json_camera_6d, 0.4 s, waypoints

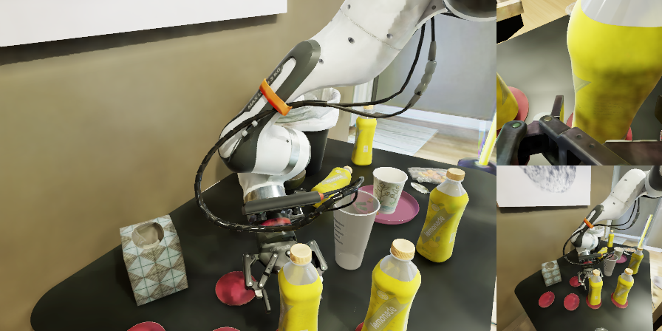R 80 244 544, 22 83 -51, -97 15 -16, 88. Camera 564, -5 -89 -46
{"arm": {"position": [0.080, 0.244, 0.544], "rotation": [0.059, -0.533, -0.844, -0.975, 0.152, -0.164], "gripper": 0.088}}

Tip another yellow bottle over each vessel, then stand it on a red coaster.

{"arm": {"position": [0.090, 0.150, 0.565], "rotation": [0.010, -0.552, -0.834, -0.983, 0.148, -0.110], "gripper": 0.088}}
